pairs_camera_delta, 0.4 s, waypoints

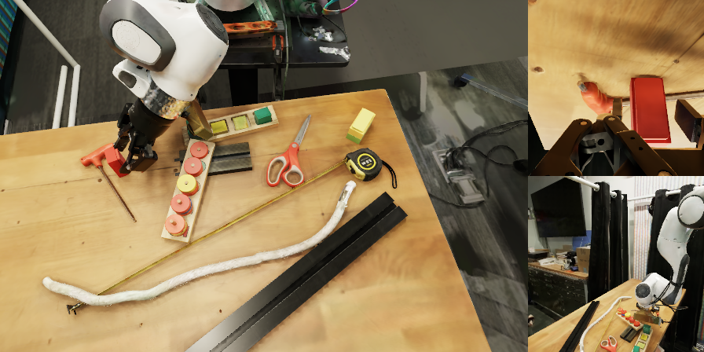R -289 -35 691, -62 58 53, 41 82 -41, 50. Camera 642, 1 -45 -89

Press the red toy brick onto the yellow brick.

position x=+1 y=+3 z=+2 rotation rx=-0.1 ry=-0.2 rz=+0.1
